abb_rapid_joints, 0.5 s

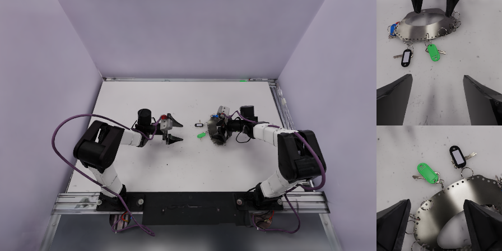R joints 9 94 45 1 -50 -40, 335 -136 73, 30 82 -48, 94 -35 -1, 70. L joints -19 105 39 45 67 28, 310 43 95, 5 -99 -15, -99 -3 -15, 69. Camera -110 11 854, 52 -1 -86, -1 -100 0
T_ROB_R: MoveAbsJ [8.6,94.3,44.8,1.3,-50.3,-39.6], vmax, fine, tool0;
T_ROB_R: g_MoveTo 69.5;
T_ROB_L: MoveAbsJ [-18.7,105.0,39.2,45.0,66.6,27.9], vmax, fine, tool0;
T_ROB_L: g_MoveTo 69.5;

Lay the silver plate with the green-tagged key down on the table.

T_ROB_R: MoveAbsJ [-2.7,85.5,55.5,-30.7,-57.0,-55.6], vmax, fine, tool0;
T_ROB_R: g_MoveTo 92.6;
T_ROB_L: g_MoveTo 70.4;
